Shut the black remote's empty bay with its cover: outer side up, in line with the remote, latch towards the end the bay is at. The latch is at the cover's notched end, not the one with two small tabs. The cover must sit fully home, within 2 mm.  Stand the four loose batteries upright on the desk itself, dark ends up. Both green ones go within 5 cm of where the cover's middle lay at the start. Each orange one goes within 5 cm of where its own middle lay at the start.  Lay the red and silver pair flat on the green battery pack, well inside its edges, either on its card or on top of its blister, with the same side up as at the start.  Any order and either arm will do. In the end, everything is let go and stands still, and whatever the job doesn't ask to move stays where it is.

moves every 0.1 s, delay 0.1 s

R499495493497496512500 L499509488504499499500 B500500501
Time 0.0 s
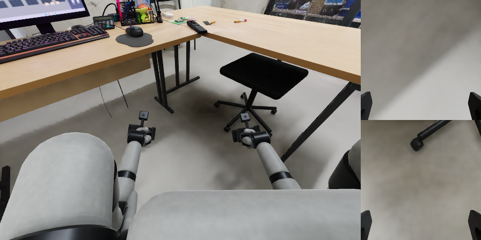C545 R582659384513569571598479502090e573602268 L442655387485567573597523499089e453602269

R496494485493492524500 L498518474508499498500
R503486477489488515492 L494507470516498498500
R503486470487484502492 L488491474521498500500
R497485469487481498490 L486463483527499502500
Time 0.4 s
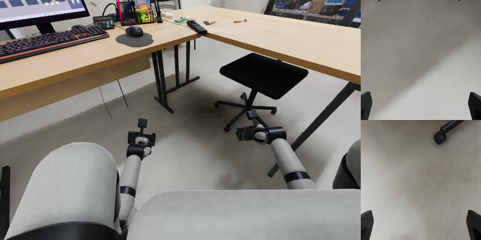C545 R581653379491576565599499515083e580599266 L442657380486555583598520503089e455605259

R496486468487481497495 L487450486529499502500e513508463
R500485468487482495492 L487442481530499503500e516507464
R499481471488482495495 L492439477530500503500
R500481471488482494491 L498436470530502504500
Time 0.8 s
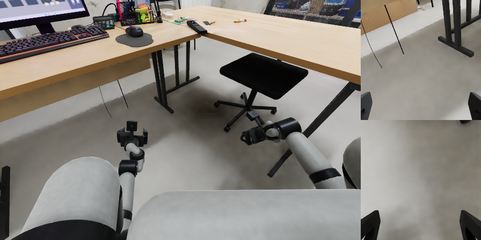C545 R580647367480586547592500540072e595591263 L436635375484516597597521513089e458608245

R501482470488482493495 L497430466531502505500
R501482469488482493492 L500426459531502506500e512500471
R502480470489483492495 L504427454531503506500e514500473
R503480470490483491491 L509429446531504507500
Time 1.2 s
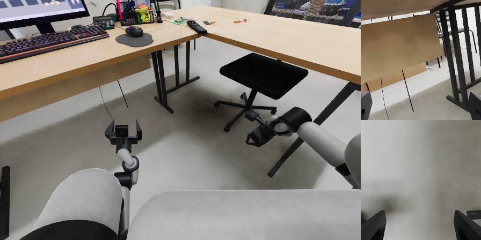C545 R579639356479594528579499561061e607576264 L436606362488471595596521519089e460608234

R502481470490482491495 L512430441531504507500
R504481470490482490491 L516432434532506507500
R505478472492483489495 L519435430532507507500
R505477473493483489491 L521442425531508508500e503494476
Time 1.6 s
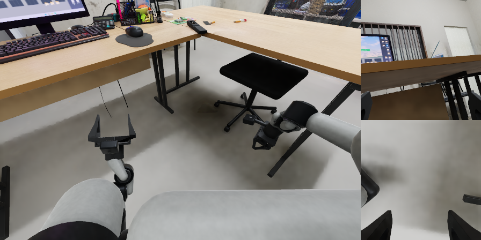C545 R578631343487599509558500581047e615557266 L442574335500428569595521522089e463607224

R504478472493483489495 L524446421531509508500e502493477
R505479473494483488491 L525455417531510508500
R503477474495483488495e500456500 L527460414531511508500
R502485485497490493500e499470501 L517478448518507505500
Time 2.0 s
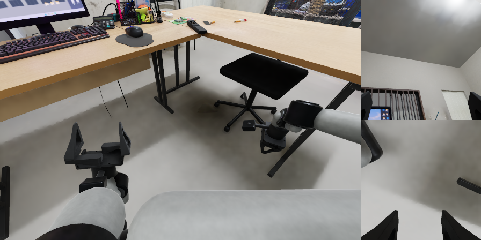C545 R578624332500600500540500592038e617544267 L450556306513407535596521520089e463605217

R504491499500497497500 L506493482505502502500
R504497504
R502502498
R502501498
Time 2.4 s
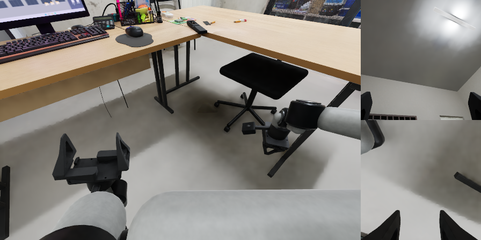C545 R578621330505600499534499594036e617538267 L453552297517405525596522519089e462603214

R502501498
R502501498
R501501499
hold
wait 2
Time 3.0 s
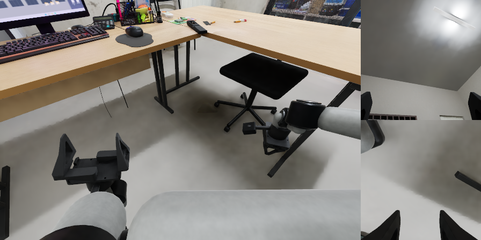C545 R579621330505600499534499594036e617537267 L453552297518405525596523519089e462602214

R500493500e500493500 L500493500e499493500
R500486500e500486500 L500486500e500486500
R500480500e500480500 L500480500e500480500
R500478500e500478500 L500478500e500478501
R500478499e500478500 L500477500e500478501
R500479499e500478500 L500477499e500478501
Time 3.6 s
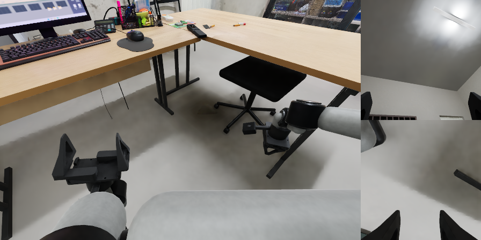C546 R582625329505600499533499594036e621542266 L457557295518405525595523520089e465607212

R499479499e500478500 L500477500e500478501
R499478499e500478500 L500477500e500478501
R500478500e500478500 L500477500e500478501
R500478500e500478500 L500477499e500478501
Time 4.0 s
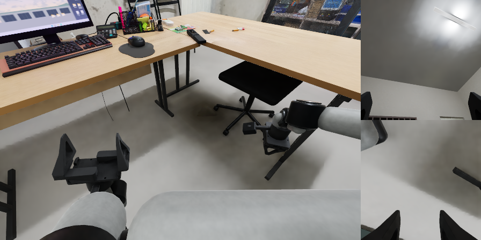C545 R580620329505600499534499594036e618536266 L454551297518405525596523519089e462602213

R499478500e500478500 L500477499e500478501
R499479499e500478500 L500477500e500478501
R499478500e500478500 L500477500e500478501
R500478500e500478500 L500477500e500478501
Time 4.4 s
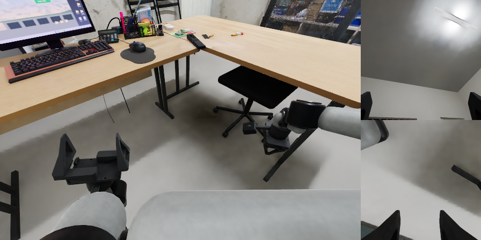C545 R581623329505600499534499594036e619539266 L455555296518405525596523519089e463605212

R500478500e500478500 L500477499e500478501
R500478499e500478500 L500477499e500478501
R499479499e500478500 L500477500e500478501
R499479499e500478500 L500477500e500478501
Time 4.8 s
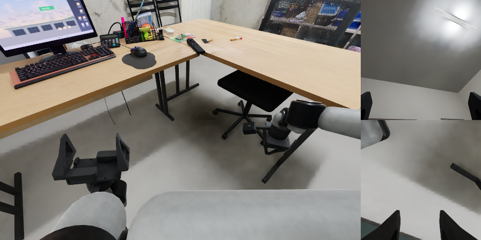C545 R581622329505600499534499594036e619538266 L455553296518405525596523519089e464603212

R499478500e500478500 L500477500e500478501
R500478500e500478500 L500478499e500478500
R499478500e500478500 L500478499e500478500
R499478500e500478500 L500477500e500478501
